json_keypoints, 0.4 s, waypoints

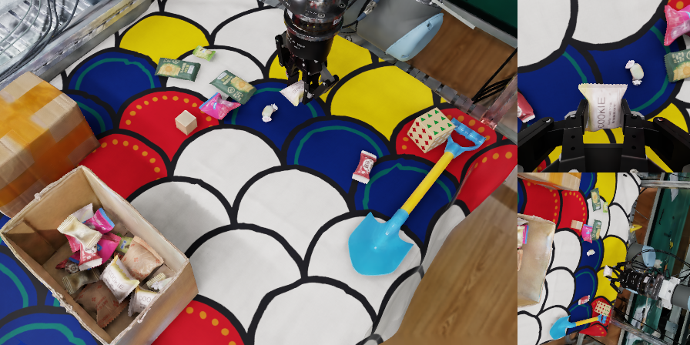R 303 81 119, -1 0 -100, -24 -97 0, 38. Camera 784 327 744, -41 -28 -87, -62 79 4
{"arm": {"points": [304.2, 80.9, 239.5, 310.3, 109.0, 119.4, 296.4, 52.3, 119.6]}}

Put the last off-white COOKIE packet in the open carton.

{"arm": {"points": [362.0, 75.6, 303.5, 373.1, 104.4, 183.9, 359.0, 46.9, 183.4]}}
